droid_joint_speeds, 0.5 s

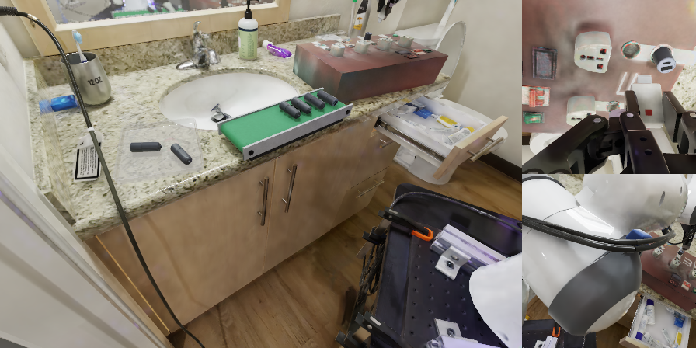R joints -56 27 0 -89 -21 130 73, 647 382 193, 35 -8 -93, 46 88 10, 24. Camera -309 314 354, 65 30 -70, 45 -89 4

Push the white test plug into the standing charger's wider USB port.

[0.17, 0.08, -0.15, -0.01, -0.34, 0.12, 0.14, 1.00]
